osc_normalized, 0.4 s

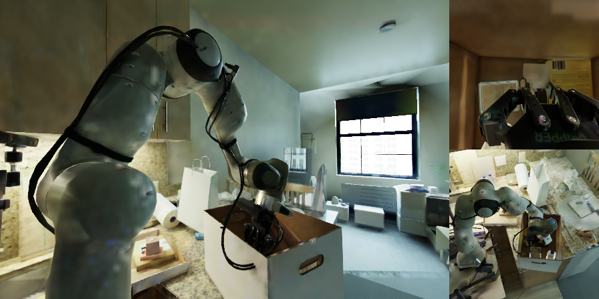R 438 -54 137, -33 20 -92, 41 91 5, 36. Camera -107 -349 498, 81 59 1, 59 -81 -1

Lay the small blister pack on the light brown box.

[0.214, 0.149, 0.645, -0.160, -0.094, -0.178, 1.00]
